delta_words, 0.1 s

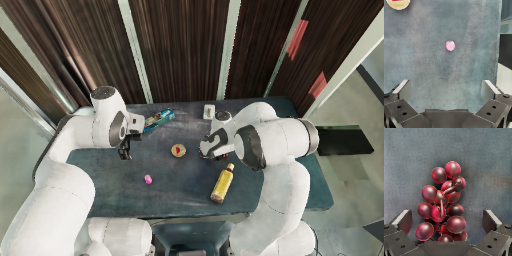R 129 1087 591, 0 100 -1, -2 -1 -100, 84. L -258 788 448, 0 100 0, 1 0 -100, 85. Camera 1111, -1 82 57, 100 1 0

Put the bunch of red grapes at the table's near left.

R left 1 down 1 away 9 tipaway 0 close 42
